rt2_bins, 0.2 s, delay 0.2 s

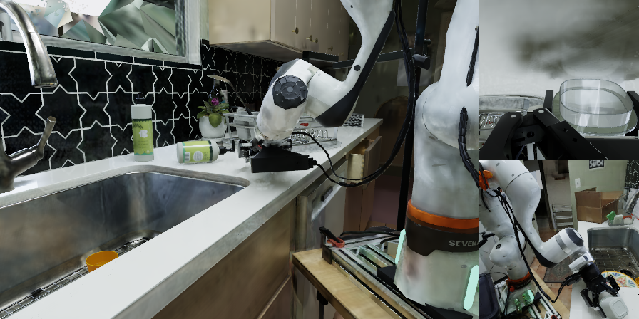R 452 180 271, 81 -14 -56, 16 99 -1, 74. Camera -414 515 459, 93 -30 -20, -30 -95 0

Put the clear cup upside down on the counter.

0 126 128 127 128 128 128 43
